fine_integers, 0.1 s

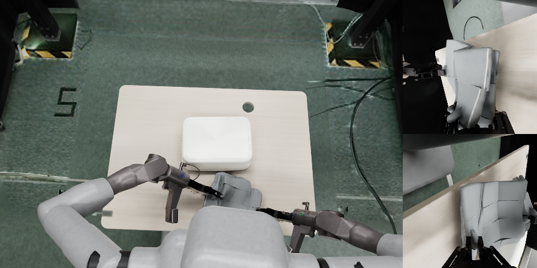R 194 -161 56, 20 74 -64, 17 62 77, 9. L 244 2 76, -21 -78 -60, 17 57 -80, 47. Camera 33 49 1286, 35 1 -94, 4 -100 0
19436,-16058,5566,3644,27234,12708,926,24429,220,7566,-3694,-26838,13543,4726

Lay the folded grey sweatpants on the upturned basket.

19715,-16190,6980,3330,27373,12753,0,24122,177,8982,-3282,-26999,13618,700
